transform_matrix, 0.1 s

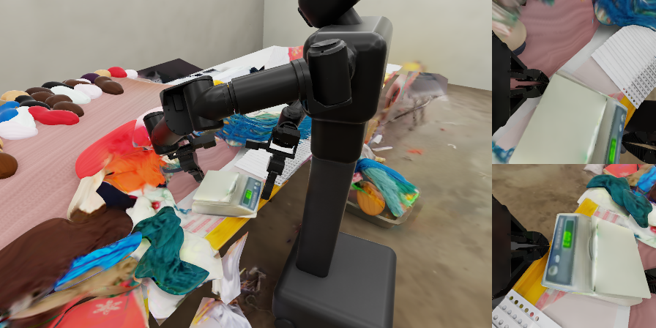R 172 132 37, 11 43 -90, 35 -86 -37, 0. L 442 134 29, -17 -33 -93, -58 80 -18, 0. Camera -113 920 736, 35 -75 -56, -91 -42 0
right matrix: 0.929 0.352 0.110 0.172 0.275 -0.860 0.430 0.132 0.246 -0.369 -0.896 0.037; gripper: 0.000
left matrix: -0.799 -0.576 -0.175 0.442 -0.503 0.798 -0.332 0.134 0.330 -0.177 -0.927 0.029; gripper: 0.000

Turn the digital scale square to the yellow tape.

right matrix: 0.940 0.305 0.153 0.187 0.210 -0.871 0.444 0.139 0.269 -0.385 -0.883 0.041
left matrix: -0.817 -0.542 -0.198 0.433 -0.466 0.822 -0.326 0.126 0.339 -0.174 -0.924 0.027
